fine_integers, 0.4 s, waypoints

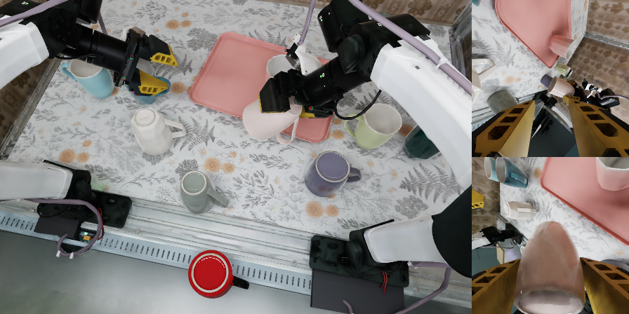R 223 -85 187, -4 58 -82, 38 -75 -55, 74. L 247 145 209, 20 -80 -56, 51 -40 76, 45. Camera -119 -67 701, 40 8 -91, 20 -98 0
22306,-8541,18657,-24790,-5046,-1006,7366,24721,14478,20936,20493,7002,-983,4517

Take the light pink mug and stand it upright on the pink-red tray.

22372,-5495,23884,-21080,-2647,-1261,3337,24597,11558,23681,18134,2843,1486,4564
